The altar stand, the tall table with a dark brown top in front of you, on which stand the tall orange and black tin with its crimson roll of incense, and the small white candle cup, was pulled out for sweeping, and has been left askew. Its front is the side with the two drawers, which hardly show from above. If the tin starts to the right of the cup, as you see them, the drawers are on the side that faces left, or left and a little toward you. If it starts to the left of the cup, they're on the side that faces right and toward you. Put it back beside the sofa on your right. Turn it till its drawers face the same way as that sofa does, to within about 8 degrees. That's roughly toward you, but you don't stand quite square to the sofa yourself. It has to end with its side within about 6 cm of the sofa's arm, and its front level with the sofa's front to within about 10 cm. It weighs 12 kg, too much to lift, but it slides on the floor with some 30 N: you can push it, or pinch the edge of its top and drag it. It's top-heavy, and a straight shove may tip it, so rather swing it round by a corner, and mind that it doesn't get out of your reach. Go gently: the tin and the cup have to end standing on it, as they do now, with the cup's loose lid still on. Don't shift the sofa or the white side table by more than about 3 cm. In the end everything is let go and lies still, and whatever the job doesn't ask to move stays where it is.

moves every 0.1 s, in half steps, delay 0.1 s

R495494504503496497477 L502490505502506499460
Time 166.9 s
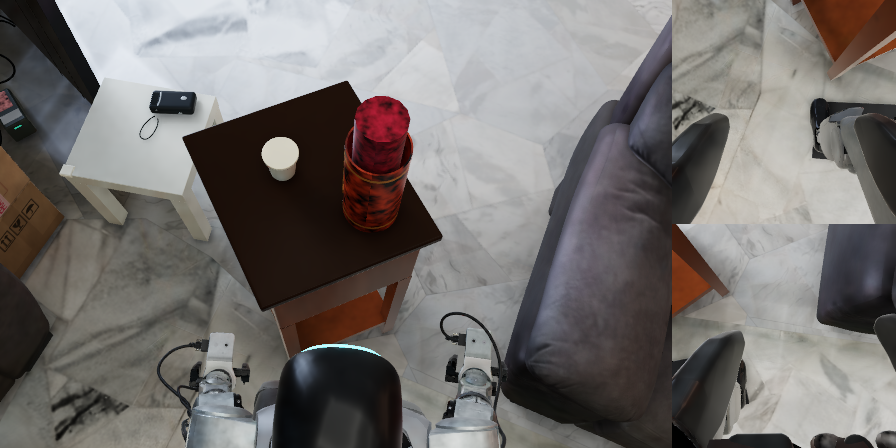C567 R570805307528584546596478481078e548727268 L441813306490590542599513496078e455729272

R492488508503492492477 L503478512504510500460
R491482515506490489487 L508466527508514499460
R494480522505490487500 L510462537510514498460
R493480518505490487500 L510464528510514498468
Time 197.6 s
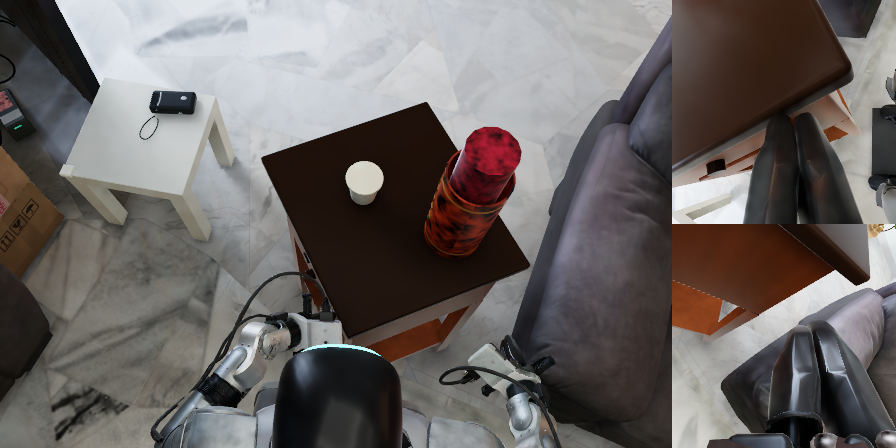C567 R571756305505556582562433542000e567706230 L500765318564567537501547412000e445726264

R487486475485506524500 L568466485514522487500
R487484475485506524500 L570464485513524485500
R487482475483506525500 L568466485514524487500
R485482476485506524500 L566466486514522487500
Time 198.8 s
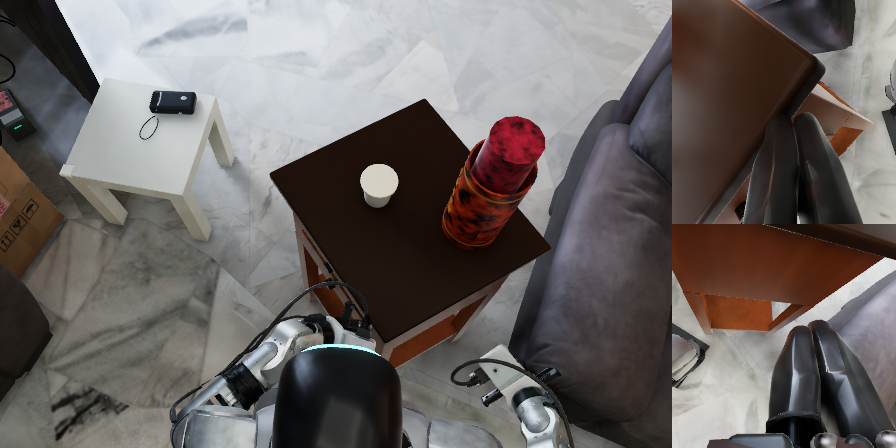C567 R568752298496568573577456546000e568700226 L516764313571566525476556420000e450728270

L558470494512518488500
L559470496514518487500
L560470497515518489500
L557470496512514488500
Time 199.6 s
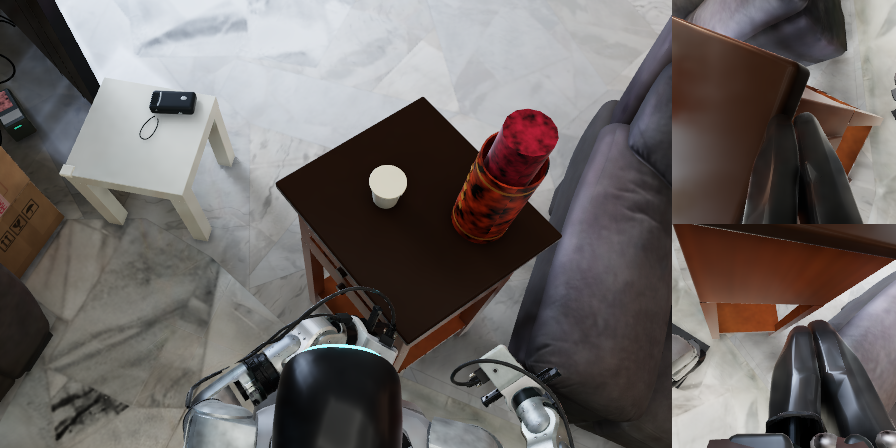C567 R568751298496568573577456546000e568700226 L527764311573566518462561430000e456728276

L559470500512516488500
L557470501512514488500
L557468501512512488500
L558468503512514488500
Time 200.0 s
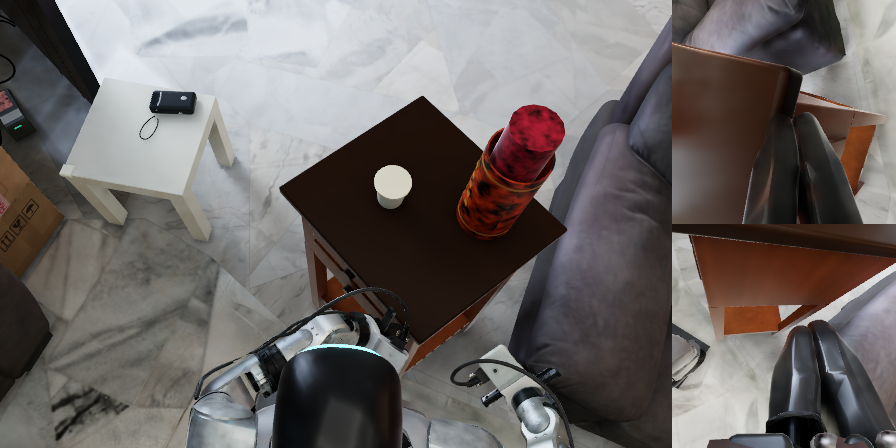C567 R568751298496568573577456546000e568700226 L532764311574566513456562435000e460728279

L556468504510512489500
L553468507510512487500
L552470508510510487500
L552470508510510487500
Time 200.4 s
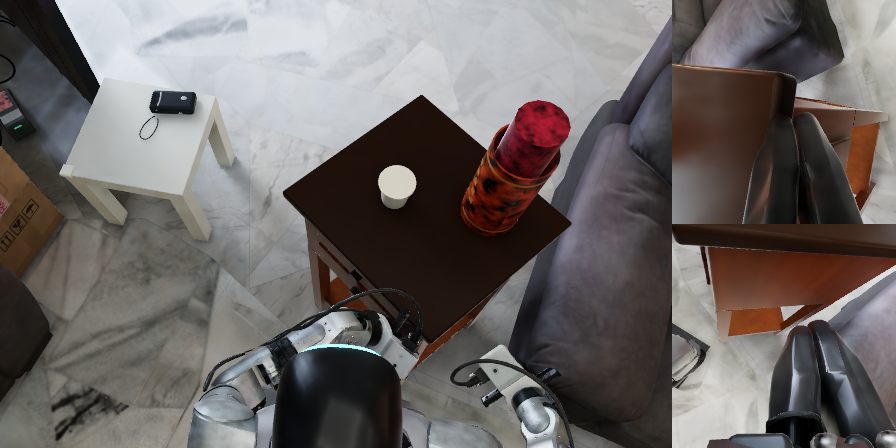C567 R568751298496568573577456546000e568700226 L537764310574566509450563441000e464727282

L545470508510506487500
L543470509508502488500
L542468510508500488500
L540468511508500488500
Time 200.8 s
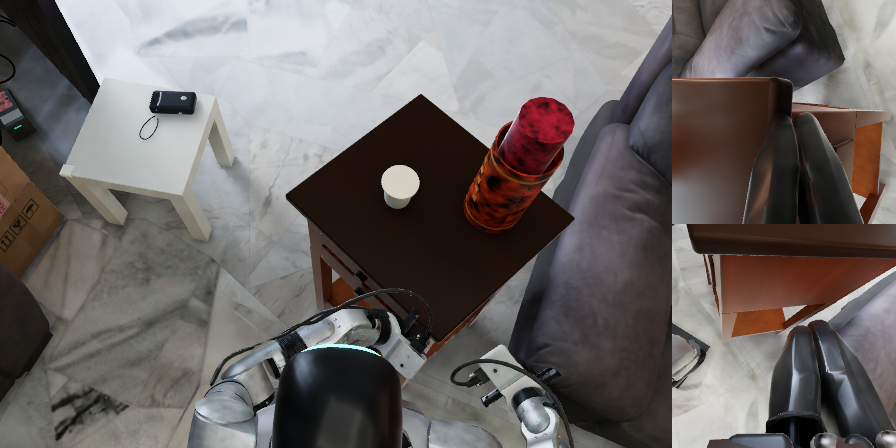C567 R568751298496568573577456546000e568700226 L541764310574566507448564444000e467726284

L531472510506500489500
L524476509504498489500
L518478507504498489500
L516480506503498492500
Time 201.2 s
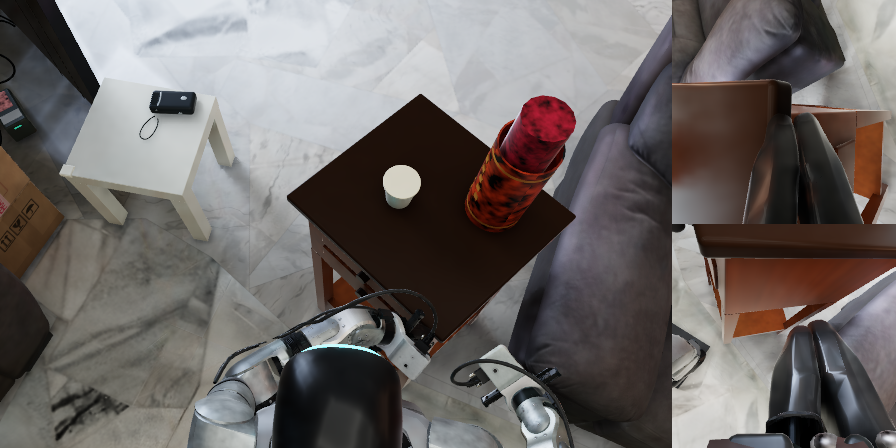C567 R568751298496568573577456546000e568700226 L542764310574567506447565445000e468725285

L515484504503498492500
L513486505502498495500
L512488503502498495500
L510490502
L510492502500498496500
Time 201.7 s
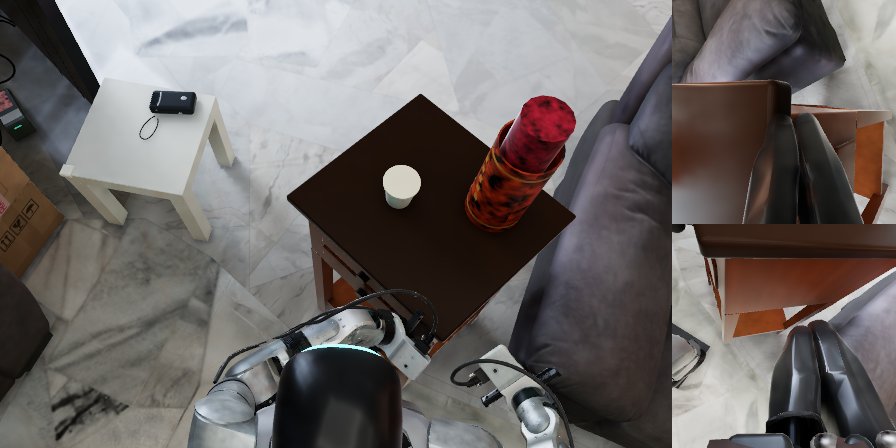C567 R568751298496568573577456546000e568700226 L542764310575566506447565445000e468725285

L507494501499498498500
L504498500
L502500499498500501500
L501502497
L500502496
hold
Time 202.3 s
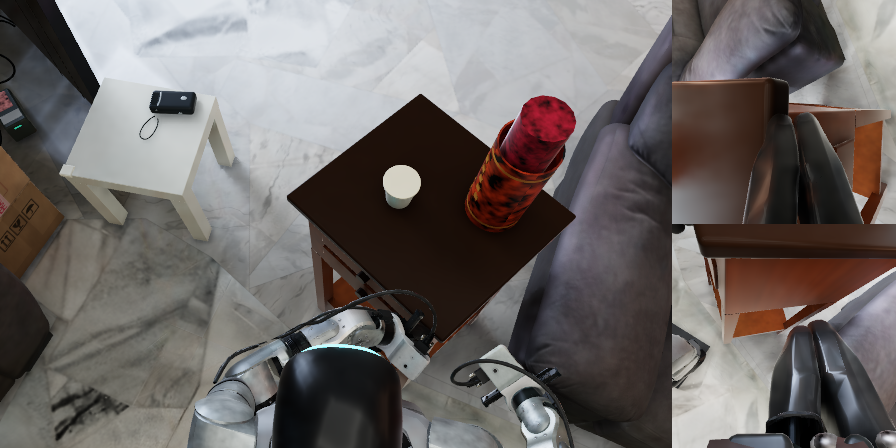C567 R568751298496568573577456546000e568700226 L542765310574567507447564445000e468725285

L503498497
L505496498
L505496498
L505498498
L504498498
hold
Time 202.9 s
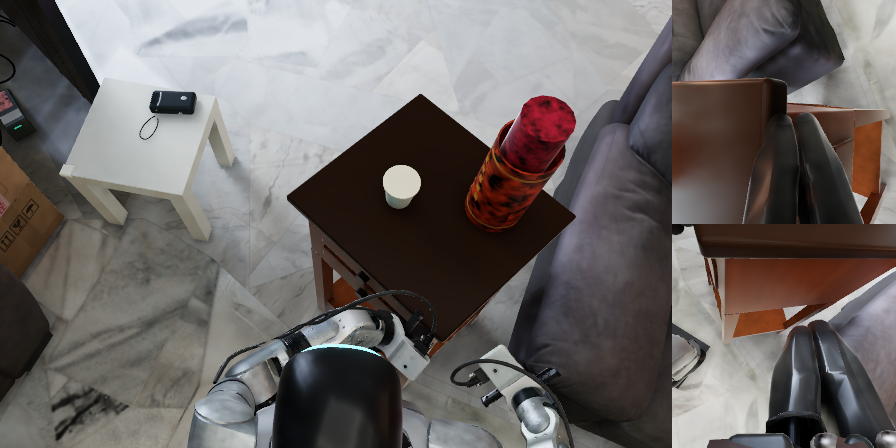C567 R568751298496568573577456546000e568700226 L542765309574567506447564445000e468725285

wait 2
L490494498
L479488496
L474482496
L473478499
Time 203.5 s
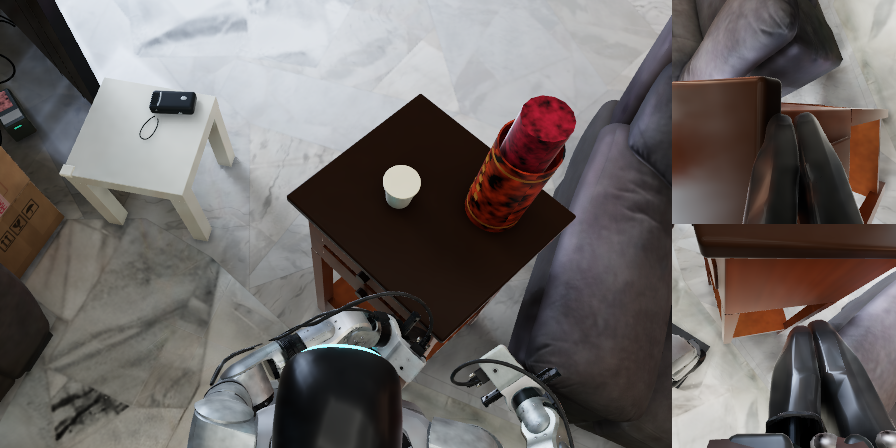C567 R568751298496568573577456546000e568700226 L539764309574567506446564445000e466726284

L472478497
L474480496
R490500498 L474482501
R481502495498498501500 L471484504
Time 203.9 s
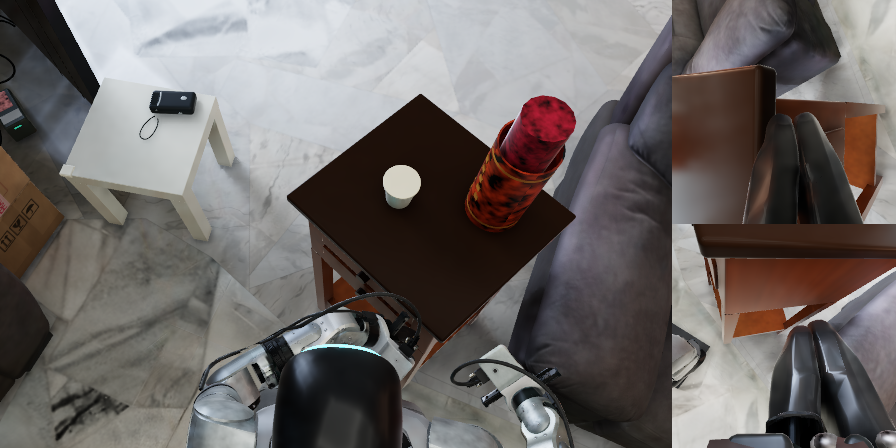C567 R568751298496568573577456546000e568700225 L535761308574567506446565446000e461726282

R473504492 L470486507
R472504491500496500500 L469486505
R472502491 L470486507
R473502492500496500500 L469486505
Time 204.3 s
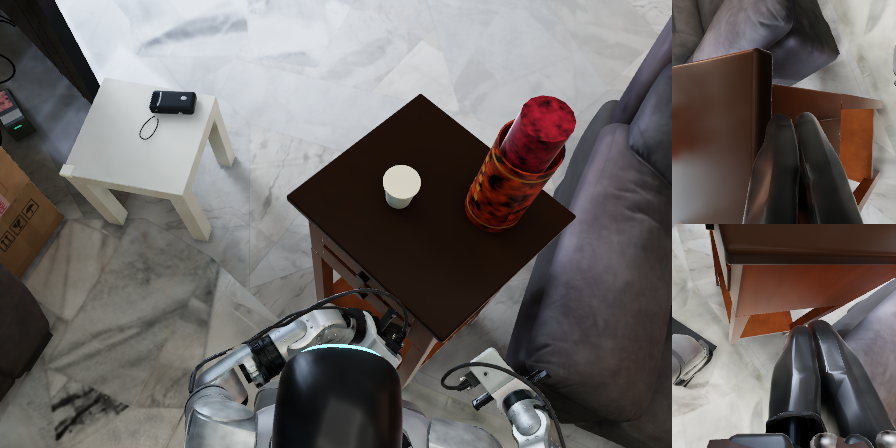C567 R563752297493569572577457548000e567700225 L529760309574567507446564446000e456726282

R481500495 L482488504
R481504497 L480490504
R478506499500498500500 L475492507
R471506500 L467490510
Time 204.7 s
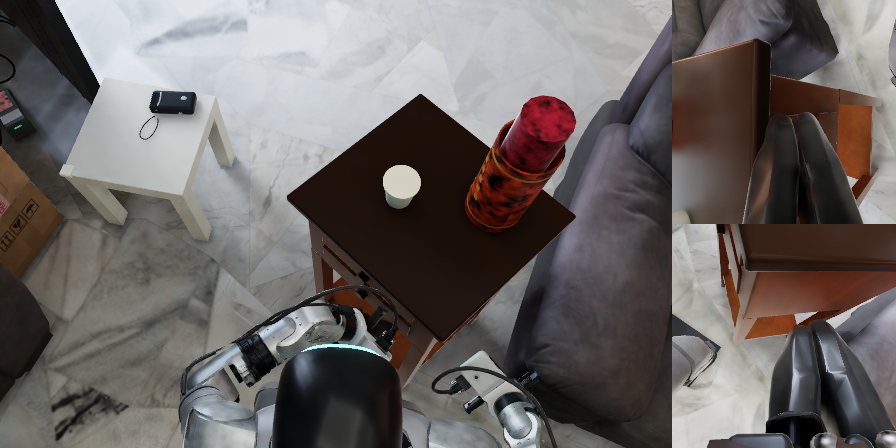C567 R559752296492569572576457549000e566700224 L525758310574567506446565446000e453725282

R471506500500496500500 L467490510
R470506500 L467488510
R470506500500496500500 L467490510
R478504499 L479492507
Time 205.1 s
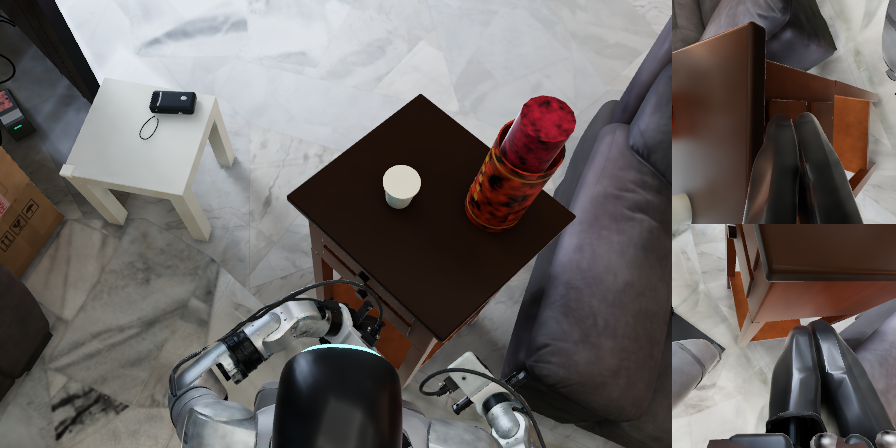C567 R555753296490569572575458551000e566701224 L520757312574567506446565446000e449723282

R478506501 L479492507
R476506506500496500500 L474492509
R471508508 L466492513
R469508505500496500500 L467492515
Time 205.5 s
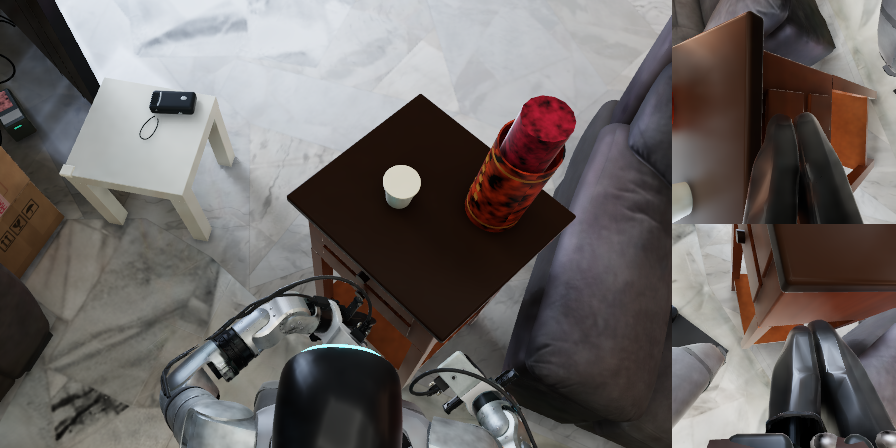C567 R551754297488569571574458553000e565703225 L516756313574567506446565446000e446722282

R469510505500496500500 L467492515
R469510505 L465492515
R479506503 L475492513
R479506503500496500500 L476492515
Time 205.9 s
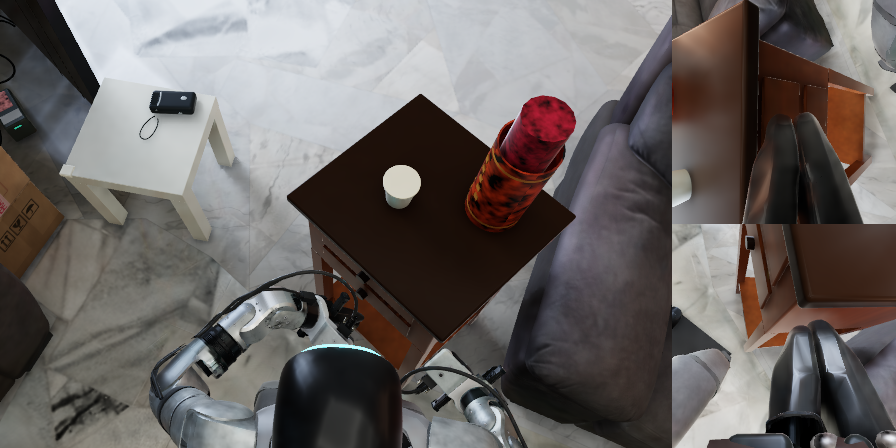C567 R546755298487569571573458554000e565706227 L511755315574567505446564446000e443720282

R477508508 L472492517
R473510512500494500500 L465492520
R472514510 L463490521
R474514509498494501500 L464490522
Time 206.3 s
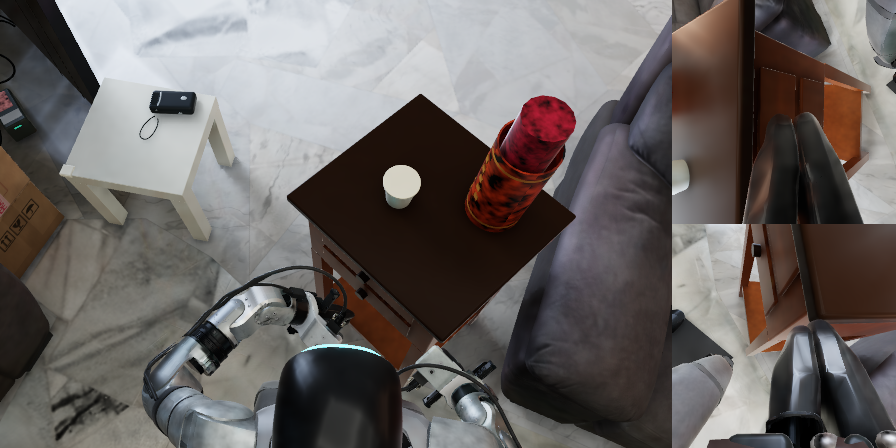C567 R543756300485569571572458556000e564708229 L506755316574567505446564446000e441719282

R473514508 L464488522
R482512504 L477490517
R481512506497496499500 L486492513
R480514513497494499500 L492492512
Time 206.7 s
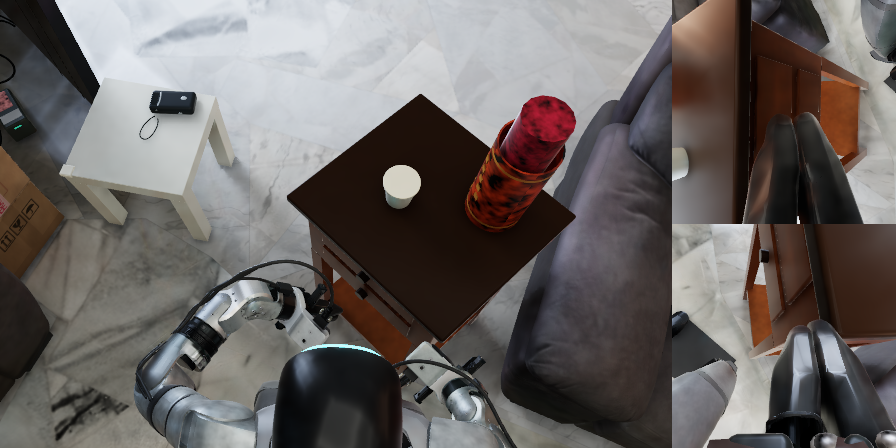C567 R539758302483569570571459558000e564712232 L502754317574567505446564446000e439717282

R476516519498492501500 L494494511
R474520516496492502500 L494494511
R474520516496492502500 L494494511
R478516510498494501500 L495494509
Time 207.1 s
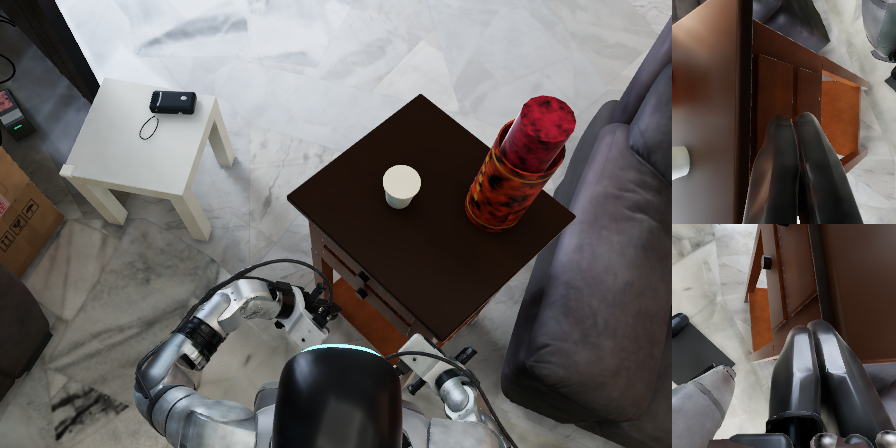C567 R536760306481569570569459560000e563715236 L502754318574567505446564445000e439717282

R484516514498490501500 L496496506
R488514518498488501500 L497498503
R487514525497486503500
R489518525495486504500
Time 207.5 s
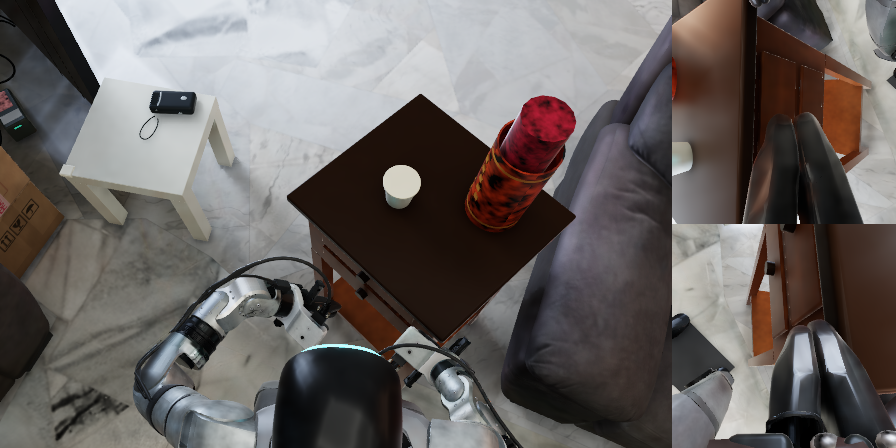C567 R535762310477569569566459563000e563717240 L501753319575566506447565445000e439716282

R490518522497486503500
R495512513496490502500
R499506507498494501500
R508502508499498498500
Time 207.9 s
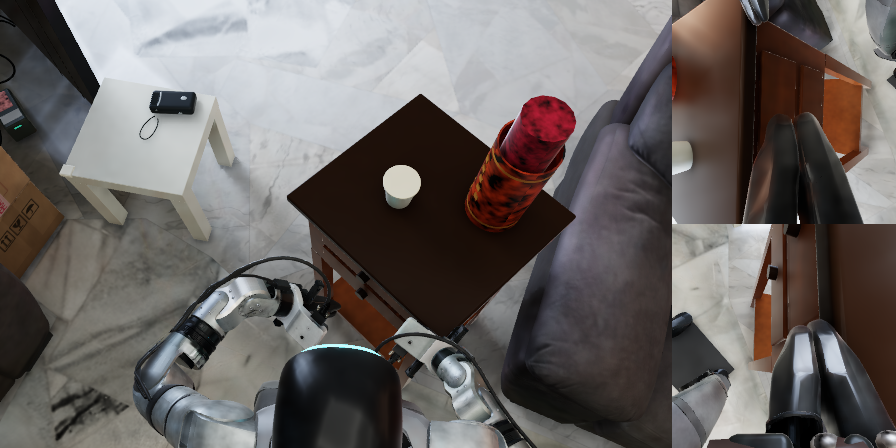C567 R534764313473570567563460567000e564718245 L501753319575566506447565445000e439716282

R516500511502502495500
R526498515504506489500
R537496519505508487500
R547494523508512483500
